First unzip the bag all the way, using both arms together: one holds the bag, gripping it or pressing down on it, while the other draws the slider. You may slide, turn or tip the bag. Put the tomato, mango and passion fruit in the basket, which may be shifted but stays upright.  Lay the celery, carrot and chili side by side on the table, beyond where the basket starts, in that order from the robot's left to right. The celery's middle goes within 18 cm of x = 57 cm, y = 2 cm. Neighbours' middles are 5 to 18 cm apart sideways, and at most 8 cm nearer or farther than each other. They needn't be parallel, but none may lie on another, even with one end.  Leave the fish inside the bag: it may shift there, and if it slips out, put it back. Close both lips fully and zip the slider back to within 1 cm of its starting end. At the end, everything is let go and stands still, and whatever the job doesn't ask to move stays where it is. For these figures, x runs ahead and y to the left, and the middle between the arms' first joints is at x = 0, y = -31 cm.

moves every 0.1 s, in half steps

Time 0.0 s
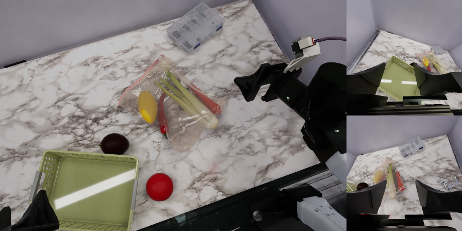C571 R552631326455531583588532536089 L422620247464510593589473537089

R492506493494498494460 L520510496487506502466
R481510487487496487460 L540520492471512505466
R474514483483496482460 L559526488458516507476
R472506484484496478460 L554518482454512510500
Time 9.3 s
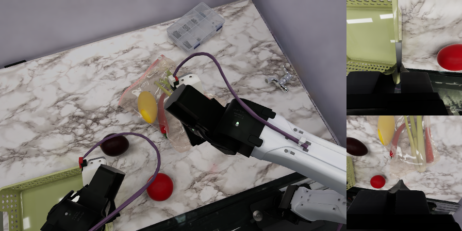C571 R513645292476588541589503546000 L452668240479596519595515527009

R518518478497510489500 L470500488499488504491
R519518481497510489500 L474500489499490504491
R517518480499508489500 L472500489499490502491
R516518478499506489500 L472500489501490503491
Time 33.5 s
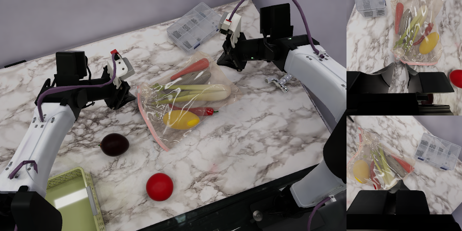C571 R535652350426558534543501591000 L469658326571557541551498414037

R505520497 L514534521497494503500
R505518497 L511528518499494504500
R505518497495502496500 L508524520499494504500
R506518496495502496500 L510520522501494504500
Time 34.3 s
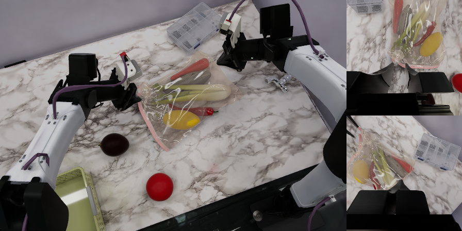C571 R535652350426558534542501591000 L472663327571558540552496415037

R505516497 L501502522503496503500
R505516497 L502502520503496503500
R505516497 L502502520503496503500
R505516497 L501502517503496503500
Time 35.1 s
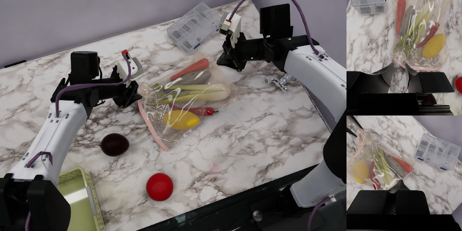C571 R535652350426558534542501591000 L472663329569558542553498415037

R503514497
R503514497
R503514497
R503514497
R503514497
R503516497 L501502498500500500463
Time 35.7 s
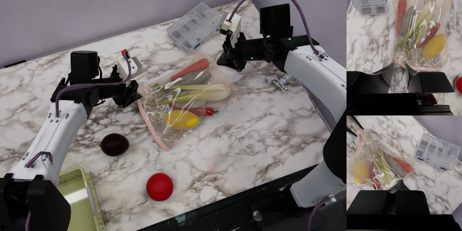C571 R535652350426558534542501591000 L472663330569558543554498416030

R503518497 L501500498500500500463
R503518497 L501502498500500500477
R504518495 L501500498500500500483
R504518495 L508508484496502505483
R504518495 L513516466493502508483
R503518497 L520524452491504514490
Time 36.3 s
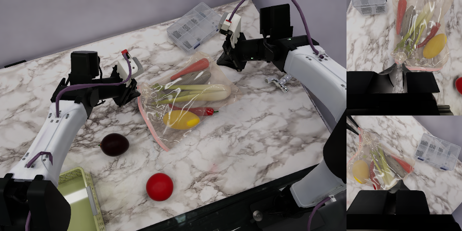C571 R535652350426558534542501591000 L472663330569558543554498416017

R503518497 L527530437488504517490
R504518495 L529532432487506521490
R504518495 L529534432487506521490
R504518495 L530534430487506521490
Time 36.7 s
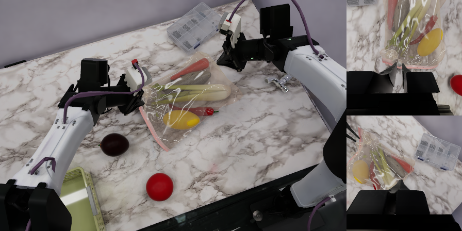C571 R535652350426558534542501591000 L476667322565565539552498415018

R503518497 L528534429489506522490
R504518495 L528534429489508522490
R503518497 L527534431489508522490
R504518495 L526532433491508522490
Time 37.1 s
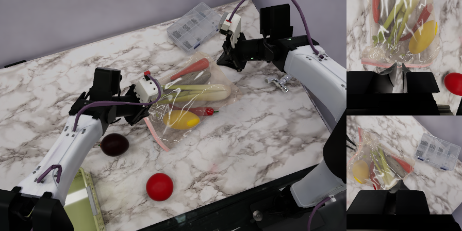C571 R535652350426558534542501591000 L480670314561572534551497414017

R504518495 L524532434491508520490
R504518495 L524532434491508520490
R503518497 L523532436491506520490
R504518495 L521530435491506520490
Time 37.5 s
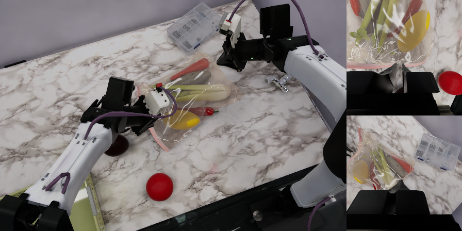C571 R535652350426558534542501591000 L484674305556578529548497413017

R504518495 L521532435491506520490
R504518495 L521530437494506519490
R504518495 L518530439494504519490
R503518497 L518530441494504519490
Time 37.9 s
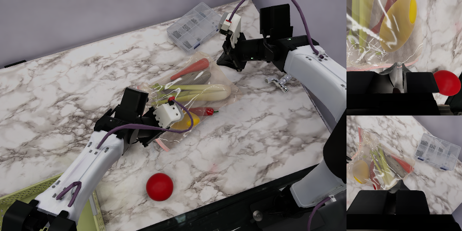C571 R535652350426558534542501591000 L488678297550583523545497411017

R504518495 L516526444494502519490
R504518495 L513524447494502519490
R503516497 L511520453494502517490
R503516497 L508516456495502515490
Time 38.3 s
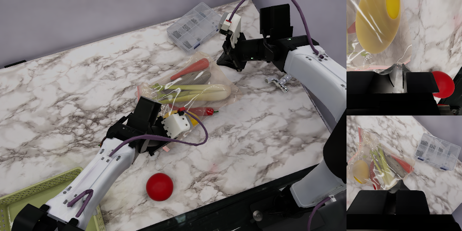C571 R535652350426558534542501591000 L491681290544588520544498410017

R503516497 L502512467497502509490
R504518495 L501510471497502508490
R503518497 L501506473497502508490
R503516497 L501506471497502508490
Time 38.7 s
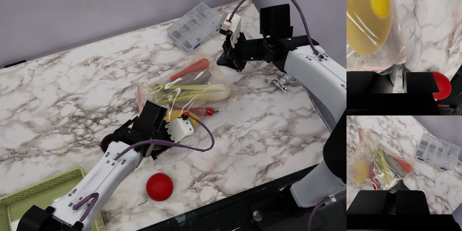C571 R535652350426558534542501591000 L492682287542589518544498410017

R504518495 L502506469497502509490
R504518495 L502506469497502509490
R504518495 L502504469497502508490
R504518495 L498502474498502506490
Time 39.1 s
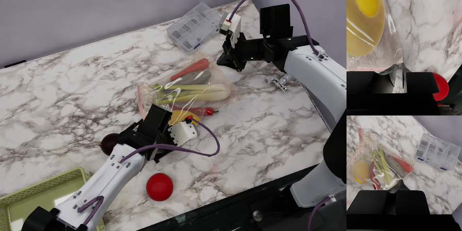C571 R535652350426558534542501591000 L493683285539590518544499410017

R503518497 L497500478
R504518495 L497500478
R504518495 L497500478
R504518495 L497500478
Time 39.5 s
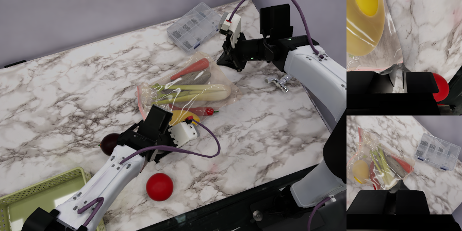C571 R535652350426558534542500591000 L493683285538590519544500410017

R504518495 L497500478
R504518495 L497500478493502502490
R503518497 L496500480493502502490
R504518495 L496500480491502501490
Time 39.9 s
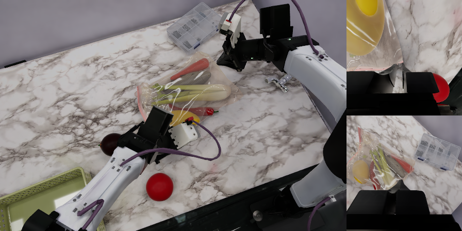C571 R535652350426558534542500591000 L493683285538590520544502410017

R504518495 L496500482493502502490
R504518495 L497500482493502502490
R504518495 L497500482493502502490
R503518497 L497500484493502502490
R503518497 L497500484493502502490
R504518495 L497500484493502502490
R503518497 L496500486493502502490
R505518497 L496502486493502502490
R505518497495502496500 L496504488494502500490
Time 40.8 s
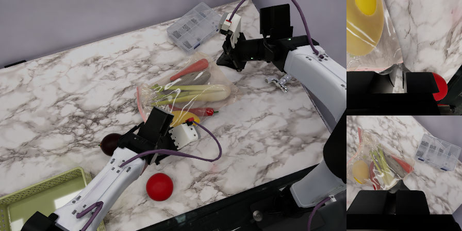C571 R535652350425557534542501591000 L493682284538590520544501410017

R507518498495502496500 L497504491
R507518498495502496500 L497504491
R507518498496502494500 L498504493
R507518498496502494500 L498504493
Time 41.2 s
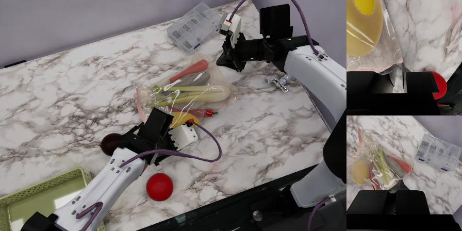C571 R535652349425557533541501591000 L493682283537591518543500410017

R506518500496502494500
R506518500497502495500
R506516500497502495500
R506518500497502495500
R506518500497502495500
R508516501497502495500
R506516500497502495500 L501498503504498489490
R506518500497502495500 L499494502509498480490
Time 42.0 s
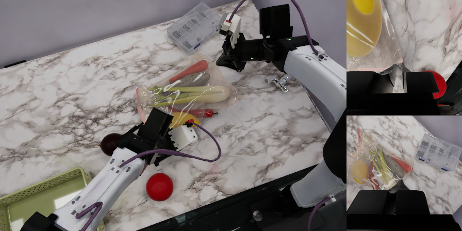C571 R535652349425557533541501591000 L493682283539590518542499409017

R508516501497504497500 L499494502514498471490
R506516500497504497500 L499492502518498466490
R508518501496504494500 L501494504518496464490
R510518501496504492500 L501494509520496465490
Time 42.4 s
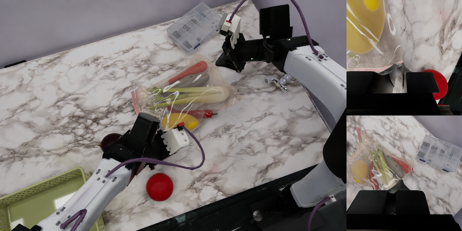C571 R534652349424557532540502592000 L492682282552582523542498409017

R511518504498506493500 L503496509520496465490
R511518504498506493500 L504494512521494463490
R511518504498506493500 L507490517523494461490
R511516504498506493500 L506488519524492459490
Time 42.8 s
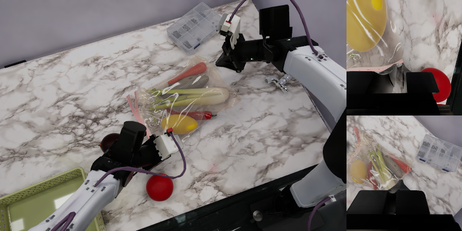C571 R534653349424557532540502591000 L492682280565571528542497409017

R511516504498506493500 L506490521524492459490
R511516504497506495500 L506490521524492459490
R511516504497506495500 L504490520523490461490
R511516504496506492500 L503490522523490461490
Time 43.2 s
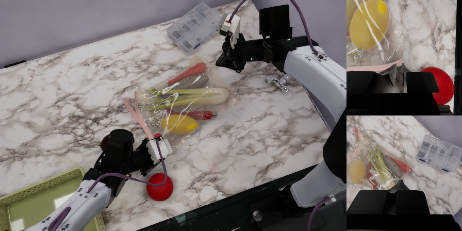C571 R534652349424557532540502591000 L492682280575556534542497409017

R511516504496506494500 L503492522520490471490
R511516504496506494500 L504492525515492480490
R511516504496506494500 L505492523513492487490
R511516504496506492500 L503496522509492491490
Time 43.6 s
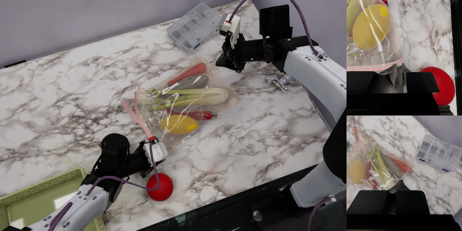C571 R534652349424557532540502591000 L492682279579550536543497410017

R511516504496506492500 L501496523509492491490
R511518504496506494500 L501496523509492492490
R511516504496506494500 L501494523511492493490
R512518502496506494500 L501494523509492497490
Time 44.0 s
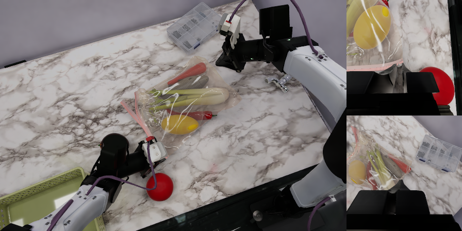C571 R534652349424557533540501591000 L492682279580547536543495410017

R512518502496506494500 L501496523511494499490
R510518501496506494500 L498496525510494501490
R510518501496506494500 L499496523512494502490
R510518501496506494500 L497496522511496504490
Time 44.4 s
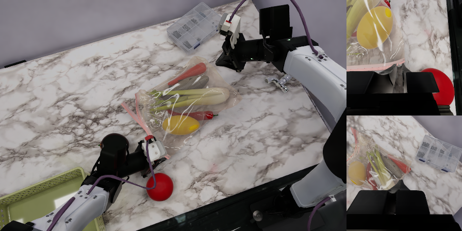C571 R534652349424557533540501591000 L492682280581546537545493411017

R510518501496506494500 L497496520513496504490
R510518501496504494500 L496496520513496504490
R510518501496504494500 L496496520511496506490
R510518501496504494500 L496496518511498506490
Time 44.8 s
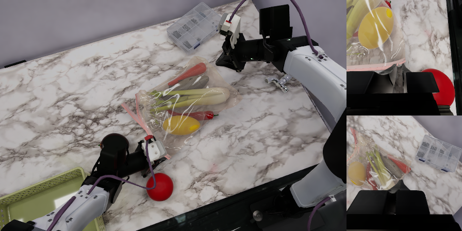C571 R534652349424557533541501591000 L493682280581545537545493411017

R511518499496504494500 L496496518511498506490
R510518501496504494500 L496496518511498506490
R511518499496504494500 L496496518511498506490
R511518499496504494500 L496496518511498506490
R510518501496504494500 L496496518511498506490
R510518501496504494500 L496496518511498506490
R511518499496504494500 L496496518511498506490
R511518499496504494500 L496496518511498506520
R510518501496504494500 L496496518511498506520
R510518501496504494500 L496496518511498506519
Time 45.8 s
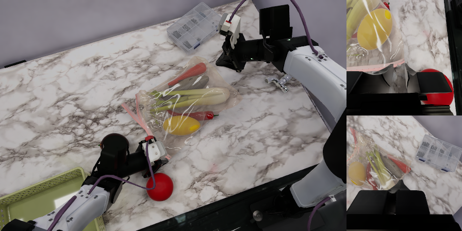C571 R534653349425557533541501591000 L493682279582544536543493410035

R510516501496504494500 L491496520510494508500
R510516501496504494500 L491498520510494508500
R510516501496504494500 L491498520510494508500
R510516501496504494500 L491496520508494507500
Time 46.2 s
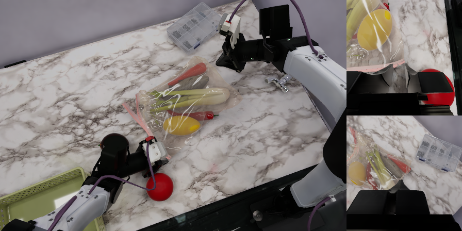C571 R534653349425557533541501591000 L493682280582545536543494410035

R508516501496504494500 L482470517505494510500
R508516501496504494500 L472444514503494511500
R508516501496504494500 L460420520499492516500
R508516501496504494500 L456398525499494516500
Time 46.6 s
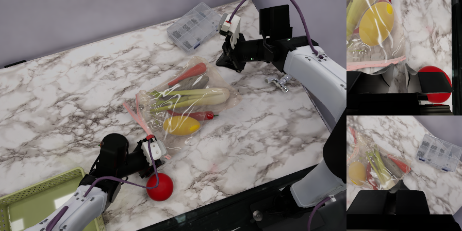C571 R534653349425557533541501591000 L490680279576553536546494412036

R508516501496504494500 L453388552501494515500
R508516501496504494500 L453394566501494515500
R508516501496504494500 L458416558499496515500
R508516501496504494500 L456430557497494516500
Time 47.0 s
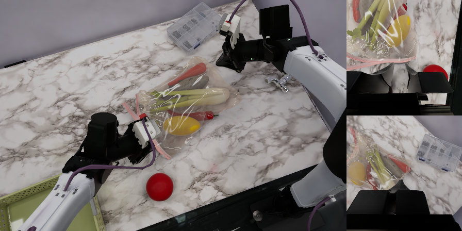C571 R534653349425557533541501591000 L483669289569561539551497414036

R508516501496504494500 L455444561492494516500
R508516501496504494500 L451450572490492518500
R508516501496504494500 L463454555496494511500
R508516501497504495500 L467452556497494509500
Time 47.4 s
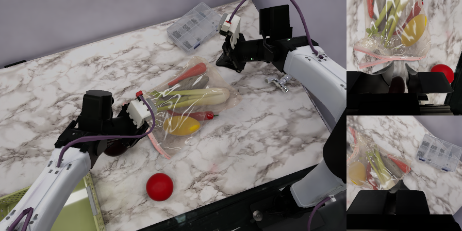C571 R534653349425557533541501591000 L476666298560571537556496417036

R508516501497504495500 L470452558497496508500
R508516501496504494500 L472444579499494508500
R508516501496504494500 L476446566505496504500
R508516501497504495500 L485452552506498502500
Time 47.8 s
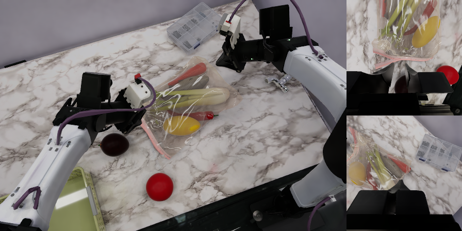C571 R534653349425557533541501591000 L472664307554576536559496419036

R508516501497504495500 L492456544507500498500
R510516501497504495500 L498454552508500496500
R508516501496504494500 L498454552510500495500
R508516501496504494500 L498450546513500494500
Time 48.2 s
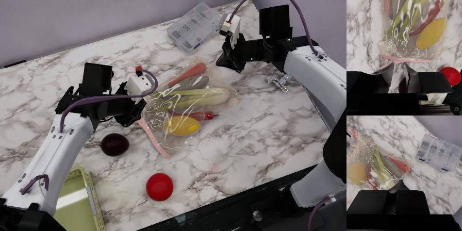C571 R534653349425557533541501591000 L472665312552578534559496420036

R508516501496504494500 L499450540513502494500
R508516501496504494500 L500448538513502494500
R510516501497504495500 L499448542513502492500
R508516501497504495500 L499450540513502492500
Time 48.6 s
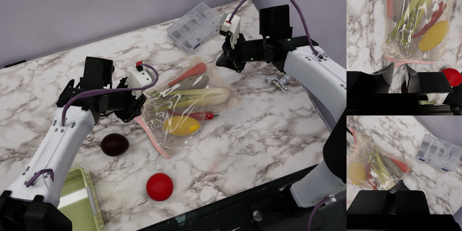C571 R534653349425557533541501591000 L472664316551579534559495420036

R508516501496504494500 L498450537513500492500
R508516501497504495500 L500450532513502492500
R508516501496504494500 L502450526515502492500
R508516501496504494500 L501448522515502492500
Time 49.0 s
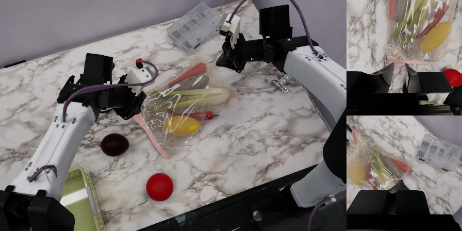C571 R534653349425557533541501591000 L471665317551579533560495420036

R508516501496504494500 L501448522515502492500
R508516501496504494500 L501448522515502492500
R508516501497504495500 L501448522516502490500
R508516501496504494500 L501450522515502492500
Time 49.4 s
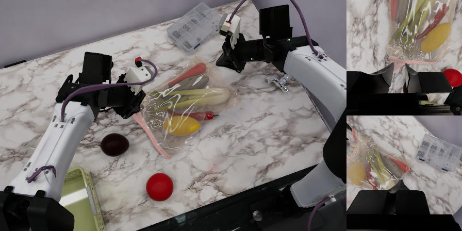C571 R534653349425557533541501591000 L471664318551579534560496420036

R508516501496504494500 L503458516513502492500
R508516501496504494500 L509462511511502493500
R508516501496504494500 L510468508508502494500
R508516501497504495500 L509472505508502496500
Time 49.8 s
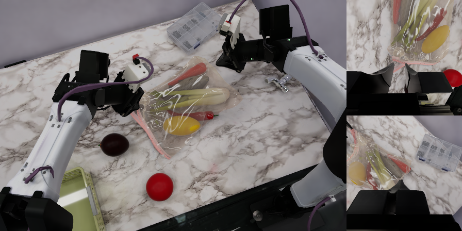C571 R534653349425557533541501591000 L471661319553577536559497420036

R508516501496504494500 L507474504508502496500
R508516501496504494500 L504482501
R508516501496504494500 L502494501
R508514501497504495500 L501506498
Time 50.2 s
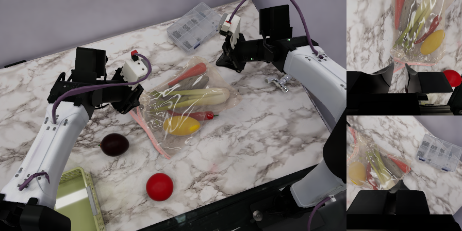C571 R534653349425557533541501591000 L472657320555574539559499419036

R508516501496504494500 L499514496
R508516501496504494500 L499514496
R508516501496504494500 L499514496
R508516501497504495500 L499514496
R508516501497504495500 L499514496
R508516501496504494500 L499514496
R508516501496504494500 L499514496
R508516501496504494500 L499514496
R508516501497504495500 L501528484495496503464
R508516501497504495500 L504540470495494503464
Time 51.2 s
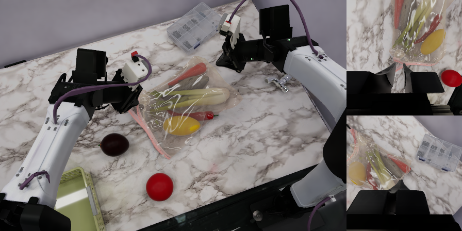C571 R534653349425557533541501591000 L471660319555575537559498419012

R508516501496504494500 L504546463497492501477
R508516501496504494500 L508526471504490501500
R508516501496504494500 L511504491513492500500
R508516501496504494500 L509502503515492501500
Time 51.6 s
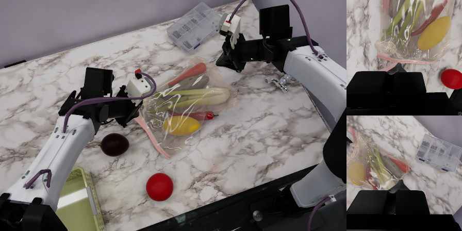C571 R534653349425557533541501591000 L472669312554577535560495420000

R508516501496504494500 L499510508513492500500
R508516501496504494500 L492516510508492501500
R508516501496504494500 L484516505509492499500
R508516501496504494500 L480514504509494497500
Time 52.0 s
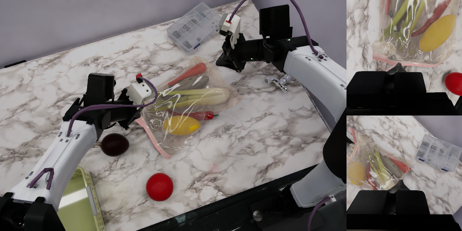C571 R534653349425557533541501591000 L473672312554575538560497420000

R508516501496504494500 L484510499515494488500
R509518499496504494500 L484502499518494477500
R509518499496504494500 L493494502526494466500
R509518497494504494500 L504486508530496459500
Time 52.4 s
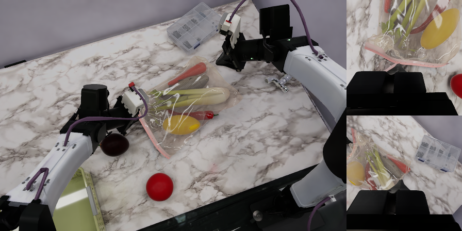C571 R534652350425557534541500591000 L471676311560565546561499421000

R509518497494504494500 L516476516533496456500
R509520497494504494500 L524468523537498453500
R509518497494504494500 L532462530535500459500
R509518497494504494500 L536458537532500462500
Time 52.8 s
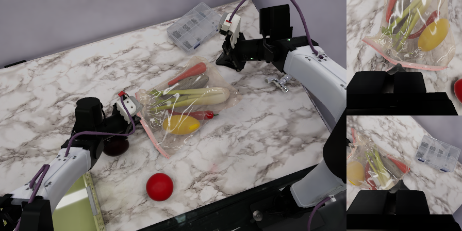C571 R534652350425556534541500591000 L473676311570547554562498422000

R509518497494504494500 L536458544526500473500
R509518497494504494500 L536472537517500480500
R509518497494504494500 L530478525506500487500
R509518497494504494500 L529472520503500491500
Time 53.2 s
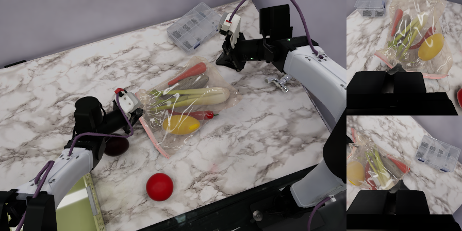C571 R534652350425556534541500591000 L476672315573536559563500422000

R509518497494504494500 L527450520503500492500
R509518497494504494500 L523428525504500493500
R509518499494504494500 L527406528507500492500
R508518496493504496500 L530386531509500492500
